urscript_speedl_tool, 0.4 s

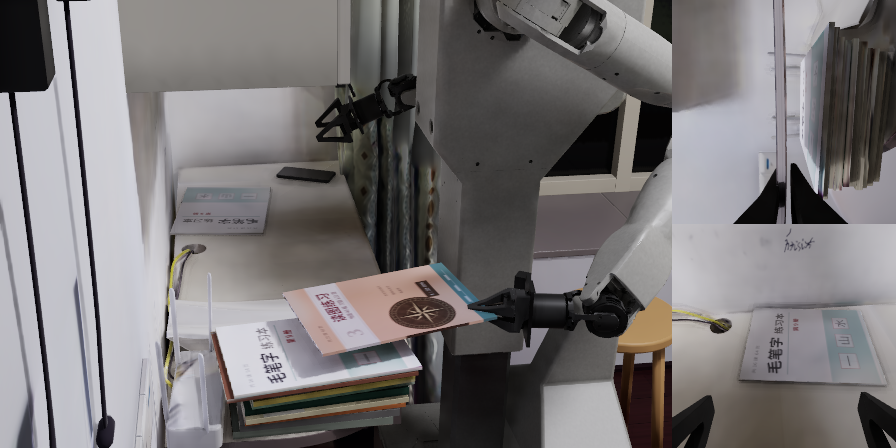R -34 705 2119, -91 41 -3, -3 0 100, 89. L 228 781 1418, -100 1 7, 1 100 0, 6. Camera 924, 0 40 91, 100 0 0

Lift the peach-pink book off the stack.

speedl(in_tool([0.000, 0.000, 0.000, 0.00, 0.00, 0.00]), a=5) # right
rq_move(3) # right
speedl(in_tool([0.001, 0.001, 0.000, 0.00, 0.00, 0.00]), a=5) # left
rq_move(255) # left
